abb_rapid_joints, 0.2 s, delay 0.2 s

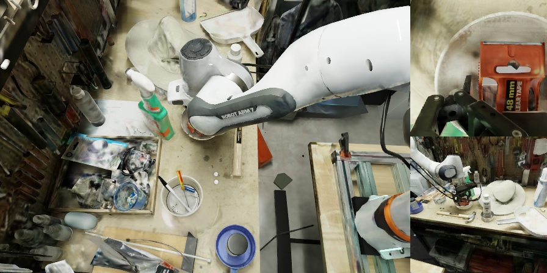R joints -14 24 -12 -112 5 137 -79, 556 -265 29, -2 -3 -100, -77 64 0, 82. Camera 508 162 790, 4 -45 -89, -100 -8 -1
MoveAbsJ [-13.8,24.5,-11.8,-111.8,5.0,136.8,-79.0], vmax, fine, tool0;
g_MoveTo 82.2;

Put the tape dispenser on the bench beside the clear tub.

MoveAbsJ [-14.8,24.7,-11.0,-111.5,7.2,136.7,-79.9], vmax, fine, tool0;
g_MoveTo 37.8;
